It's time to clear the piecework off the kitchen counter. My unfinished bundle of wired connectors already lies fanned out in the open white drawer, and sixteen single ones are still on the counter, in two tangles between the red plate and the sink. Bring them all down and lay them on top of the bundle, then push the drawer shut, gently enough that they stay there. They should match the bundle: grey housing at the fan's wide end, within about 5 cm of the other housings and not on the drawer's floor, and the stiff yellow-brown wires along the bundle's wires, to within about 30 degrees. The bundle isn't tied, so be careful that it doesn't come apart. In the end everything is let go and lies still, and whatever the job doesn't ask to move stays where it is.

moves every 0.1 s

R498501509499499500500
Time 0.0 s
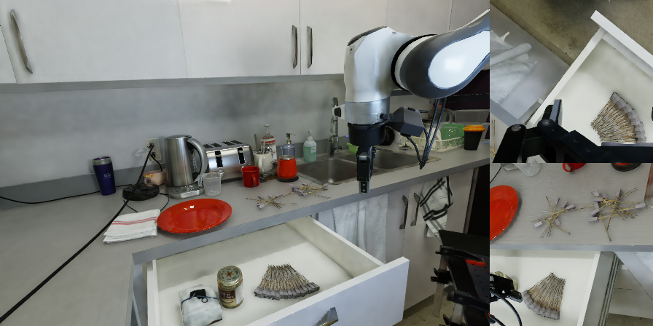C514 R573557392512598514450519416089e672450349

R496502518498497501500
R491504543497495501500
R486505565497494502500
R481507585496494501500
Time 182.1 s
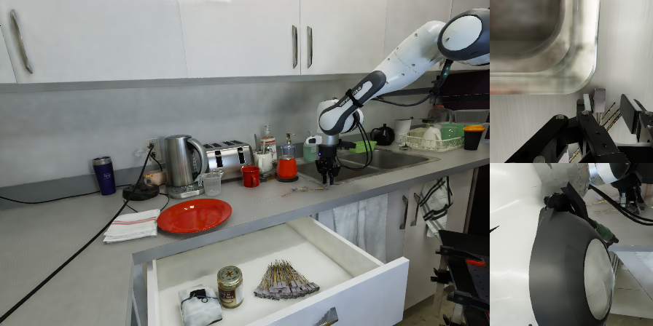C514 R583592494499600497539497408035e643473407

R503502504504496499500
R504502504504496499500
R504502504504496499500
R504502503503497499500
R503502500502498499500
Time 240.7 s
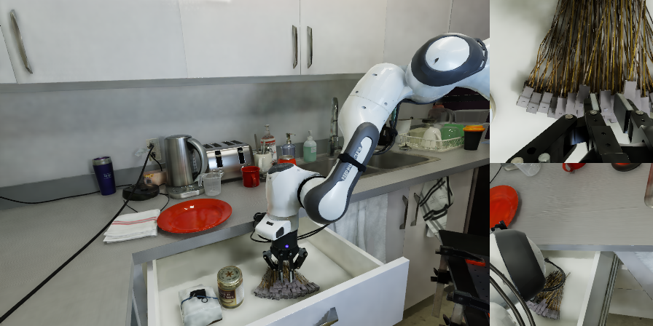C514 R522631401500600498600500502022e611491398

R502489500
R502484499
R503470499
R504458497
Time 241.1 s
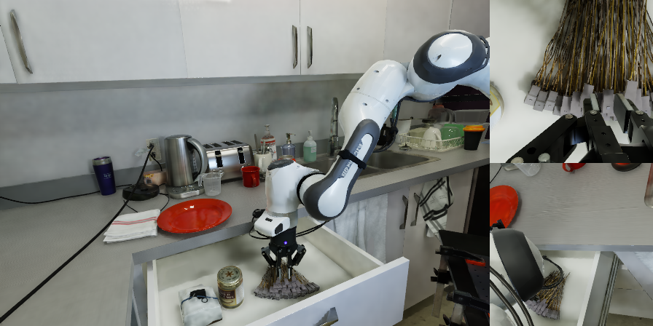C514 R520627401499600499600501502022e612488397

R508442496500506499500
R511431495500511498500
R519426487503527499500
R526425480505539501500
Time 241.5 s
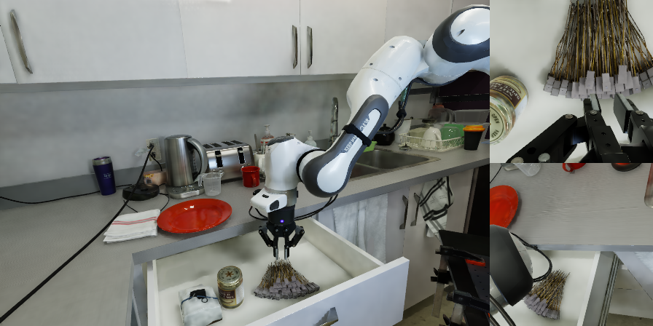C514 R519610401496600501599504487022e619478392

R539437466507551503500
R550447456508558505500
R554465453508558507493
R548478461506547508493
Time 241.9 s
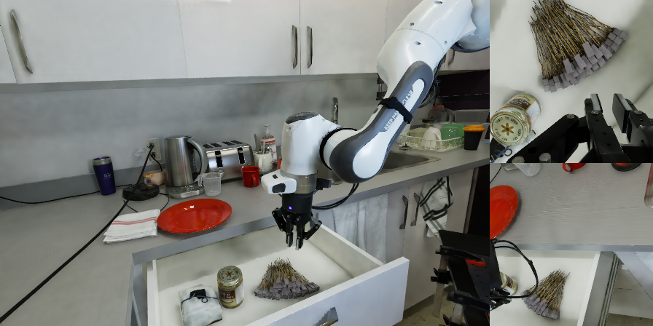C514 R528596390494599511578511439017e628464378

R547487465505546509494
R538492477504537508500
R536495477505539510500
R530495479504534509500
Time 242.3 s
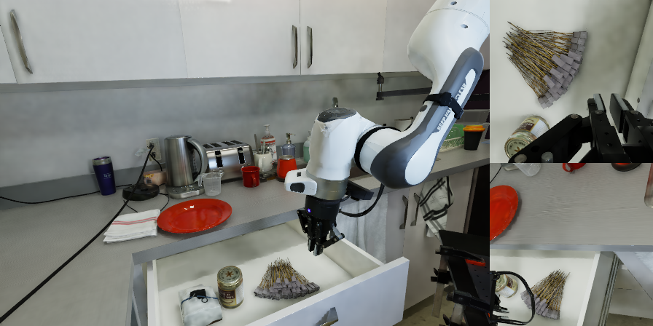C514 R538594381492598518547520414014e635458368

R531495475505537511500
R529495476504534511500
R531495474504537513493
R529495477503533512493
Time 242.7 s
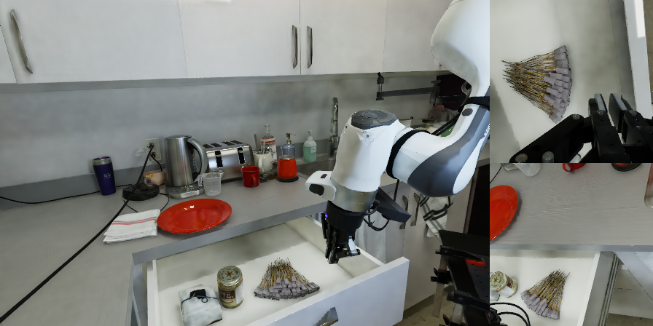C514 R546595372489596525511526404010e640455363

R531495474503536514500
R528495478503533513500
R528501477503535515500
R526504480503532514500
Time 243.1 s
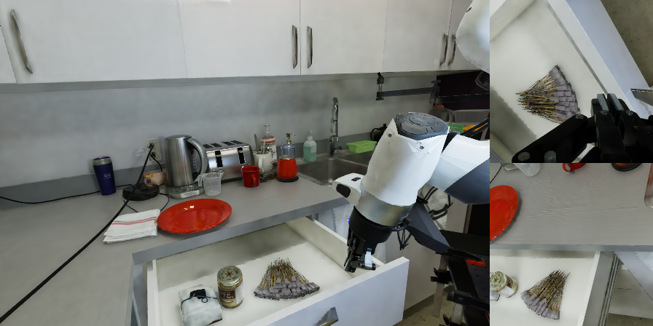C514 R553595365486594531474527407007e644453359

R528510478503534515500
R525510480503531514500
R522518485503532515493
R516520491503529513493
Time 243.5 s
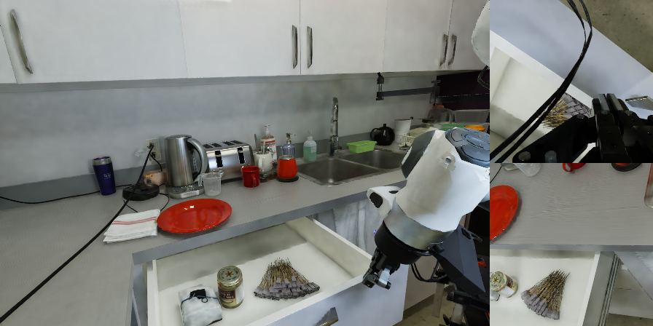C514 R560599358482591537442521421003e644453357

R513529493502531514495
R509531495502528513500
R505538497501530515500
R501531499501524512500
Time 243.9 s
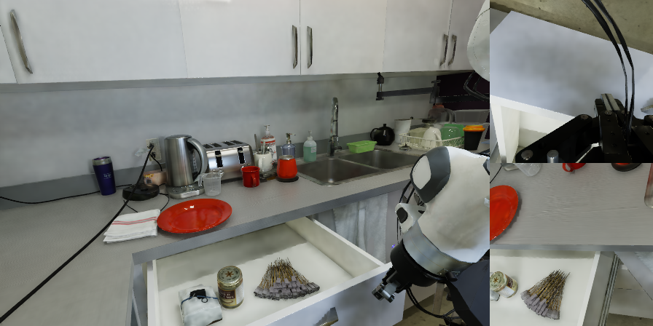C514 R565607357480588543420510442000e638455357

R496537501501529515499
R492537503501522511499
R491540503501515508499
R491535503501508503499
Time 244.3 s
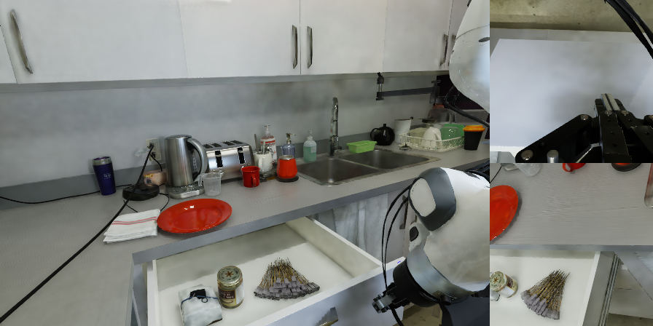C514 R565615357479586547409500459000e629460358

R492529503501504501499
R492520503
R493512502
R494507501
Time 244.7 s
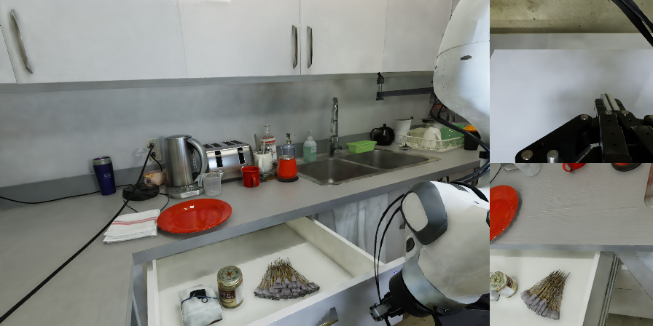C514 R564621358480586547408499461000e623463360

R494504501
R495504501
R495504501
R496504500
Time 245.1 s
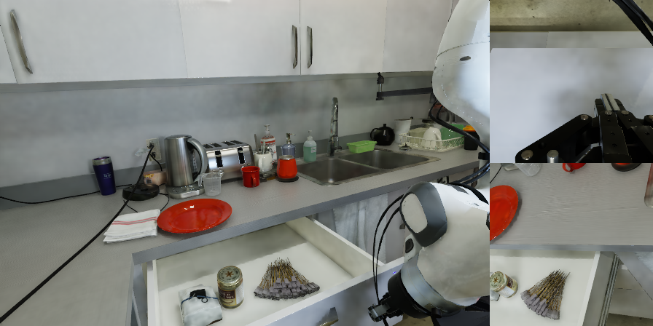C514 R563621358479586548408499461000e623464359

R497504500
R499503500
hold
hold
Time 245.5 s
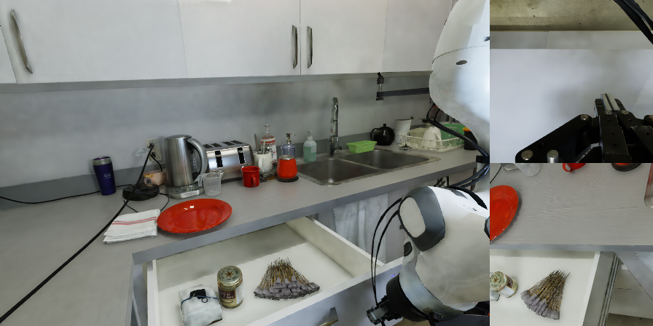C514 R563622358480585548408500461000e621465359

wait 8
R498498505
R496498510
R493498517
R491498522
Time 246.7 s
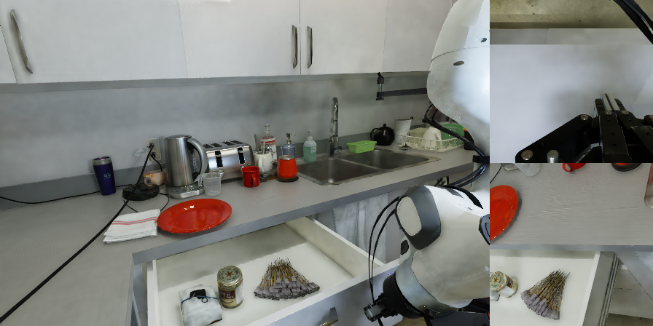C514 R562622360480585549408500462000e621465360

R490499524
R490500525
R489501525499499499499
R487501529500499499499
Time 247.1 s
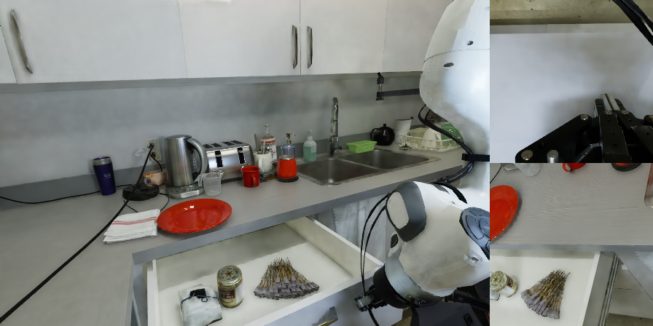C514 R560622365479585549408499462000e621465362

R482500543504499500499
R477500554506499501499
R472500567509500502499
R468499576511501503499
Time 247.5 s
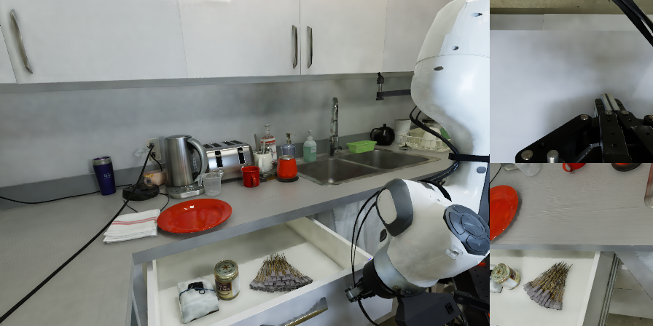C514 R556622374477583551408499460000e620466364

R465499582513502504499
R464499585514502504499
R464498586515502505499
R464498585515502505499
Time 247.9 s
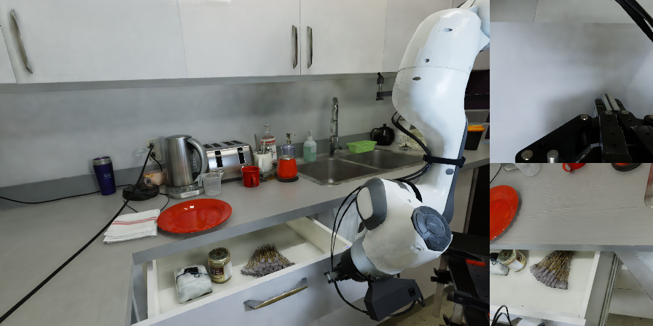C514 R549622391473576559409499460000e617469368

R464498585515502505499
R464497584515502505499
R465497584515502505499
R465497584515502506499e484526530
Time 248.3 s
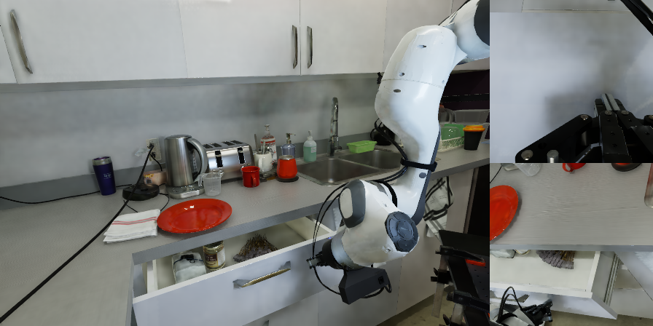C514 R541622409470567567409500460000e612474373

R465496584515502506499e485527532
R465496585515502506499
R467496580512502504499
R469496574510502503499
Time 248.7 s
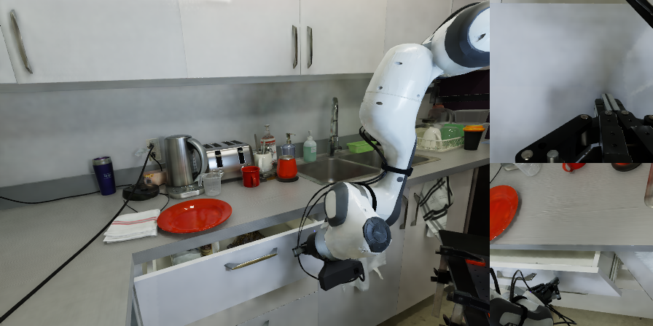C514 R534622426467559574408499460000e609480379

R473495565507502502499
R476495558506502501499e499519530
R480496549504501500499e501516529
R482496543503500499499
